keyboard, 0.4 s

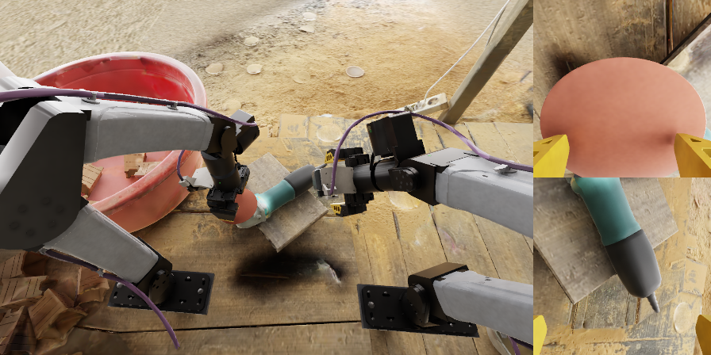R 135 483 312, -48 78 41, -11 -51 85, 92. L -98 527 291, 4 100 -6, 22 4 97, 65. Camera 751, -3 82 57, 100 4 0

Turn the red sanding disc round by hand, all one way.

L> f7
